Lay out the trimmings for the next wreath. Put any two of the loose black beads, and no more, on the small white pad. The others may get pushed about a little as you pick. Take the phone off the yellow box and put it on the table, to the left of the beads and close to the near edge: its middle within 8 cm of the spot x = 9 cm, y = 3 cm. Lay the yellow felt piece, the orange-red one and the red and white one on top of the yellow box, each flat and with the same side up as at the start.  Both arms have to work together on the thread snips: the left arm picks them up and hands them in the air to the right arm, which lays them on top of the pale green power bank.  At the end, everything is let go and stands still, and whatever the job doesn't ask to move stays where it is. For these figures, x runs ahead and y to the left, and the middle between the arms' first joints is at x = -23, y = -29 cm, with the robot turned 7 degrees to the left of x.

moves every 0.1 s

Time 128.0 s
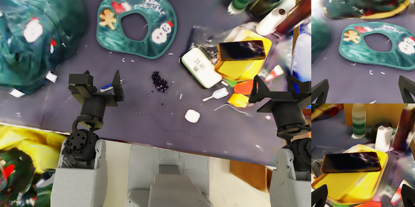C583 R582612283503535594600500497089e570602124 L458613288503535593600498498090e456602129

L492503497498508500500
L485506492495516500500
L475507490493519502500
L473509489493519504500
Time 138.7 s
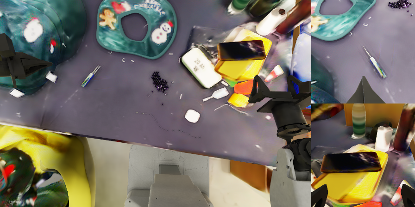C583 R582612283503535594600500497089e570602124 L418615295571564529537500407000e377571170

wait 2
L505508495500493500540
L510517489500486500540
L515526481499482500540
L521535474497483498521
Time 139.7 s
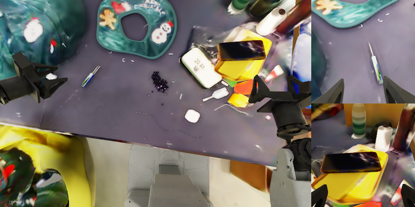C583 R582612283503535594600500497089e570602124 L422623290556563553566503425050e387580153

L511514488498493499500
L509514489498495499500
L504509494500494500500
L503506497500494500500
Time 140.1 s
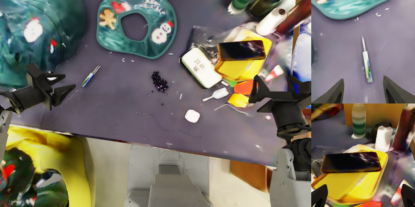C583 R582612283503535594600500497089e570602124 L425628286553564556572501431050e392583147

L505506495500494500500
L504507495500495500500
L505508493499495499500
L504508495499495500500
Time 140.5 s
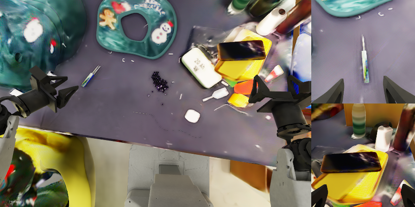C583 R582612283503535594600500497089e570602124 L426631284549564559577501436050e395585144

L503504497500497500500
L502502498
hold
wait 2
L505509505500499500495
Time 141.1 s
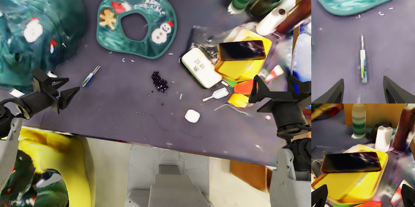C583 R582612283503535594600500497089e570602124 L427632284548564560578501437049e397586144

L509517511500498500495
L512520513
L509516513
L505512511500499500500
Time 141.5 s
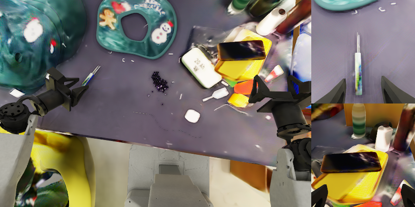C583 R582612283503535594600500497089e570602124 L431639287547564560579500438045e400589147

L501507508
L500507505
L501509502
L501510501
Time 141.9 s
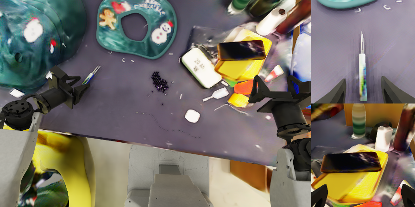C583 R582612283503535594600500497089e570602124 L431642288547564561579500439045e401591148

L501509501
L500508502
L500508503
L501507502
